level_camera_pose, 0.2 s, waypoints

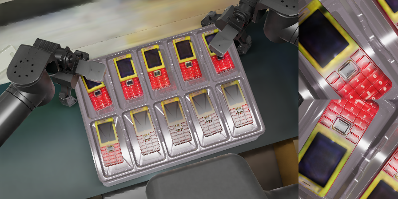R 231 1014 372, -4 100 -3, -79 -1 61, 108. L -218 1015 234, 4 100 -1, -30 0 -95, 108. Camera 1007, 0 98 18, 100 0 0
R558753343496600497421499561108 L446754309504600499470500405108

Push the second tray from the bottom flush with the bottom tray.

R558754341497600495421500561108 L446754307505600499470500405108
